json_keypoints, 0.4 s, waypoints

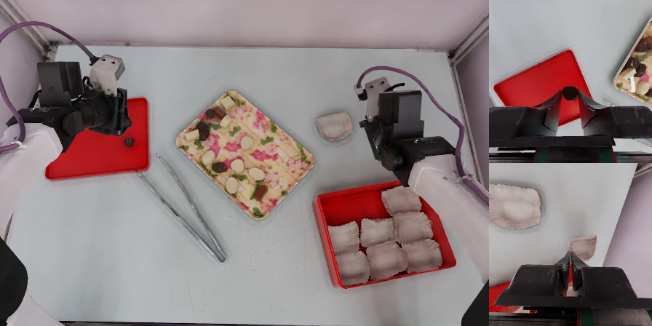R 452 -317 81, 58 -27 -77, 19 -88 44, 2. L 500 300 74, 60 -18 -78, -27 -96 1, 32. Camera 161 0 750, 33 1 -94, 2 -100 0
{"right": {"points": [382.1, -285.4, 173.7, 449.8, -307.5, 76.5, 453.9, -326.9, 86.3]}, "left": {"points": [428.0, 320.8, 168.0, 492.7, 274.3, 74.6, 506.7, 324.8, 73.8]}}

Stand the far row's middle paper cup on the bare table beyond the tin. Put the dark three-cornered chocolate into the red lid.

{"right": {"points": [391.3, -283.2, 167.0, 464.0, -303.0, 73.0, 467.7, -321.1, 81.9]}, "left": {"points": [431.2, 328.1, 151.6, 498.7, 285.8, 59.4, 510.7, 326.2, 59.3]}}
